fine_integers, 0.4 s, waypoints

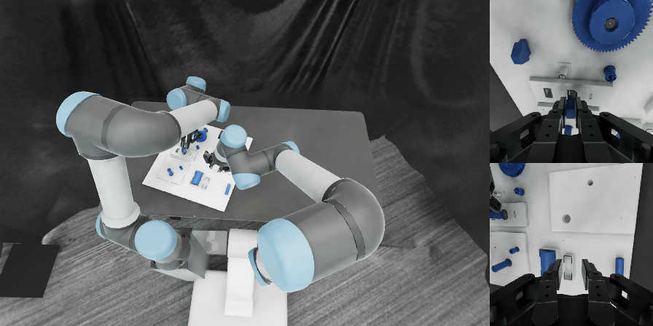R 306 88 116, 10 29 -95, -30 -90 -31, 26. L 449 241 54, -49 26 -84, -32 -94 -11, 11. Camera -164 -27 1056, 46 0 -89, 2 -100 1
30609,8773,11565,-27954,4513,-714,2567,44910,24130,5380,-28081,4140,8023,1093

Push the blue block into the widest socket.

30579,8774,11618,-27931,4515,-693,2586,44910,24130,4780,-28018,4303,8040,2
